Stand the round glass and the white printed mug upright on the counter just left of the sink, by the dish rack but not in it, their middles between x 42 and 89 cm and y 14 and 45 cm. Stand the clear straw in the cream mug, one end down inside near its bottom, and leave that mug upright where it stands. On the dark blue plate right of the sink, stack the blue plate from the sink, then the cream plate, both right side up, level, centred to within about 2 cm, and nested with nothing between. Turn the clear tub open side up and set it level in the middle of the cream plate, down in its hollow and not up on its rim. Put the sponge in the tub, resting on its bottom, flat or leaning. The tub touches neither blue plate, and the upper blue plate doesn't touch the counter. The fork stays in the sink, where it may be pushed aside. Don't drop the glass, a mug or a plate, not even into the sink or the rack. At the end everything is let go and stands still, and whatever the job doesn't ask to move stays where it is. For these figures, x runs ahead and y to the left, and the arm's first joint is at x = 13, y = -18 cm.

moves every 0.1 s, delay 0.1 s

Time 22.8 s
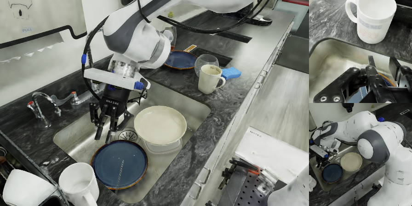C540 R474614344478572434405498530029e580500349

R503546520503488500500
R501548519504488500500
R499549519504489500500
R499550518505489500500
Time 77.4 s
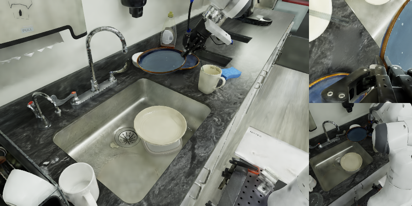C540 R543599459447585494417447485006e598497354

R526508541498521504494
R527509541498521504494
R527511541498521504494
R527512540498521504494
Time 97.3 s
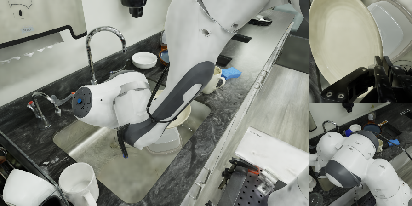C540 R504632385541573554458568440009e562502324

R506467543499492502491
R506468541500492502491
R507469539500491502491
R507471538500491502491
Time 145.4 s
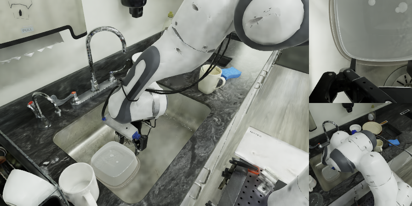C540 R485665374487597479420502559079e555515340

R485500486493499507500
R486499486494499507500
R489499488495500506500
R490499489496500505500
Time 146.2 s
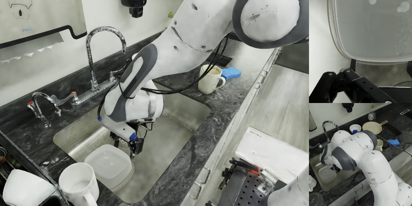C540 R481666369483595474419502558079e555516342

R492499492498500504500
R492499492498500504500
R492499492498500504500
R492499492498500504500
R492499492498500504500
R493499492498501503500
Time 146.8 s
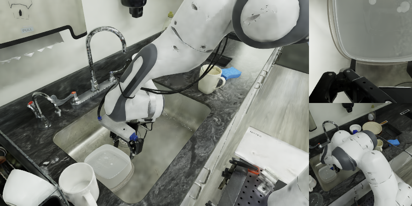C540 R481666369482595473419501558079e555516342

R493499492
R493499492
R493499492
R493499492
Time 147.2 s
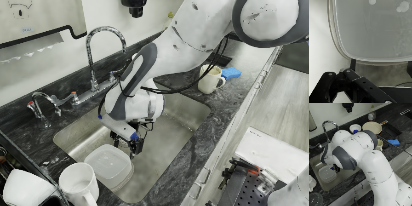C540 R481666369481594473419501558079e555516342

R493499492
R493499492
R495491494502500499500
R496483496505500497500
R496475496508500495500
R497468496511501493500
R497463494512501492500
R499462490512502492500
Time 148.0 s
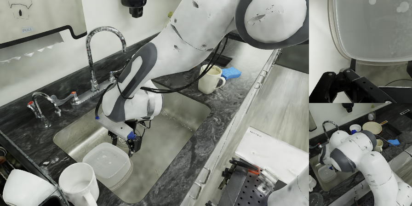C540 R479661370486597480418500557079e555514337

R501462487511502491500
R502464484510502491500
R501465483510502491500
R500467481510502491500
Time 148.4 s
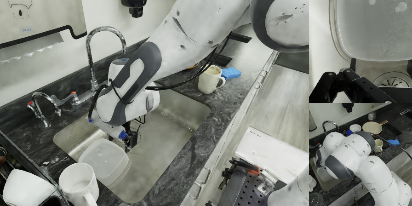C540 R477652369493599491418500558079e555509328

R499469480510501492500
R498471479510501492500
R496474478509501493500
R495476477508501493500
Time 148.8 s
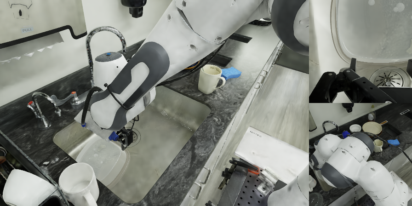C540 R475644366500600501419499558079e557506321

R494479475507501493500
R492480475507501494500
R496487481505501495500
R499493487504500497500
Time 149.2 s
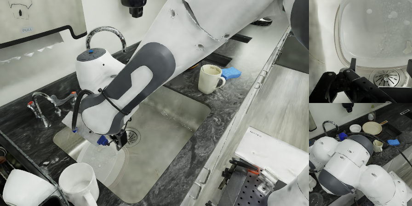C540 R472638360504600506419500558079e558504316

R503499493503500497500
R506502496502500497500
R506502497502501497500
R506502497502501497500
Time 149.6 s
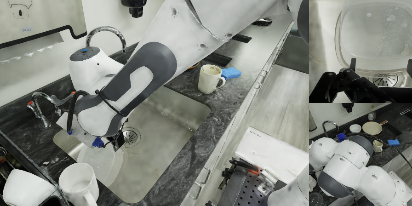C540 R471637359504600506419499558079e558504315

R506502497502500497500
R506502497
R506503497
R506503497
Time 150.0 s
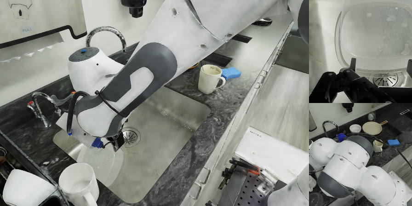C540 R471637359504600507419500558079e558504315

R506503497
R506503497
R506503497
R501500493
R496498488501500499500
R492496482
R489496479500500499500
R487497476499501500500
R488499476
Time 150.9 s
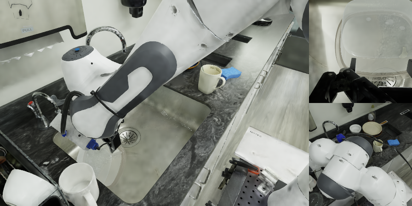C540 R467634354504600507418499558080e558504314

R489502478
R490504478498501500500
R490506480
R491508483
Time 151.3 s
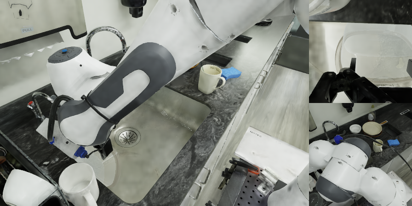C540 R463633346502600505418499557079e557504312

R492503488
R493499492499503499500
R496486498499503499500
R498474503
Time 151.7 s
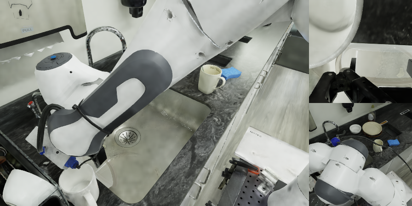C540 R460633340503600504418500557079e557505311

R500466509500498502500
R503461512501492504500
R508466516501485506491
R514473520502479508491
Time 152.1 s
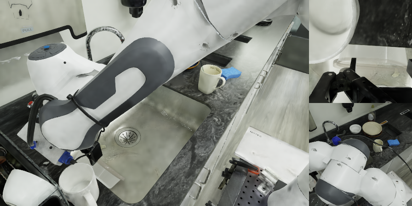C540 R457626340500600504414498552076e559503311

R517482523503476509487
R518488524503475511494
R518491521503474511490
R518491519502474512495
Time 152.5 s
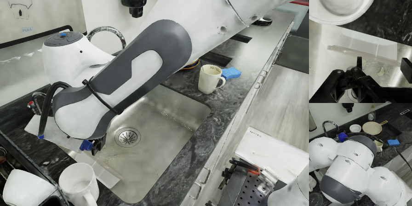C540 R459623344491599504405490529063e563499313

R517491516501474512486
R516490514500474512491
R514491513499474513492
R513491512499474513500
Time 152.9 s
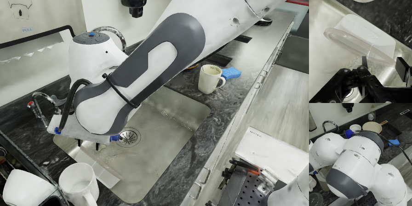C540 R460623347480598499402480503049e567497317

R512492511499474513494
R511493511499475512494
R510493511498475512500
R509494511498475512500
